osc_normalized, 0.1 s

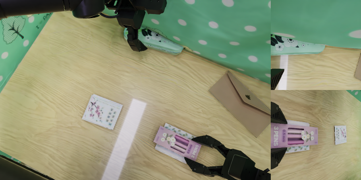R 246 -239 33, 4 71 -71, 100 -5 0, 56. L 553 25 60, 16 -37 -91, -99 -7 -14, 100. Camera 184 -72 765, 23 9 -97, 38 -93 0

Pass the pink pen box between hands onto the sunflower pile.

[0.002, -0.001, -0.005, 0.000, 0.000, 0.000, 0.15, 0.015, -0.016, -0.047, 0.002, -0.001, 0.006, -0.86]
